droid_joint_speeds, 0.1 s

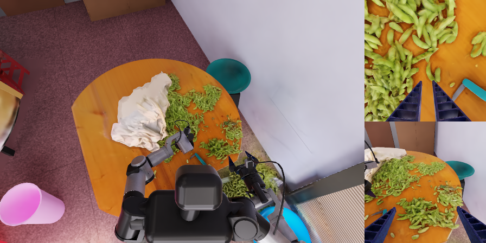R joints 41 -55 -8 -135 -21 2 -64, 346 -313 224, 93 27 -25, 28 -96 1, 103. L joints -63 16 -52 -69 38 77 46, 467 -11 52, 33 -9 -94, -26 -96 0, 20. Camera -81 44 1408, 48 -3 -88, -1 -100 2

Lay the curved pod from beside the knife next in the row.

[0.00, 0.00, 0.00, 0.00, 0.00, 0.00, 0.00, 0.00, -0.14, -0.40, -0.02, 0.97, -0.05, -0.45, 0.12, 0.80]
